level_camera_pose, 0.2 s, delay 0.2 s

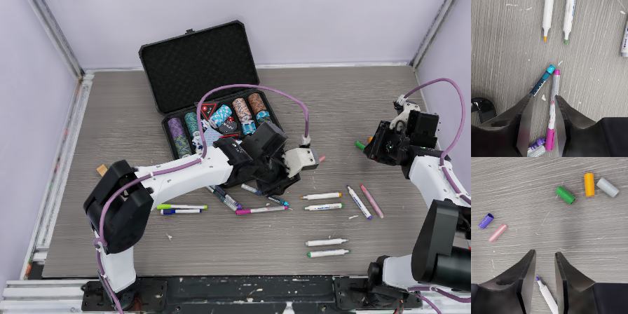R 337 849 509, -14 69 71, 95 28 -9, 22. L 89 846 404, 62 77 11, 20 -1 -98, 22. Camera 951, -3 86 50, 100 3 0
R584712377486569571595528491022 L522712351562577511520499402022

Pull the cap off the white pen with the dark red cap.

R576711374483565574592538488026 L509709354564575516523501403021
